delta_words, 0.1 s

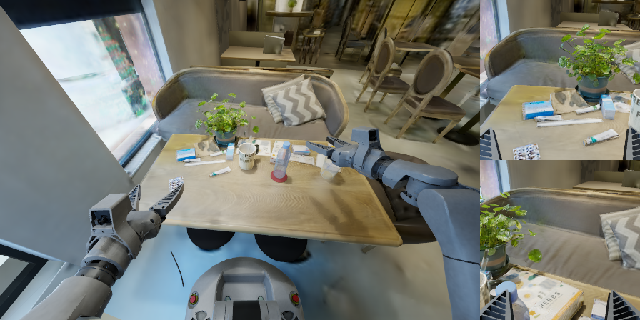R 315 409 517, -29 35 89, 95 0 31, 90. L -240 408 292, -2 33 94, 100 -1 2, 119. Base. Camera 685, 0 70 71, 100 0 0

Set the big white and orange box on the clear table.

R right 0 open 2 L right 0 open 1 B510503495
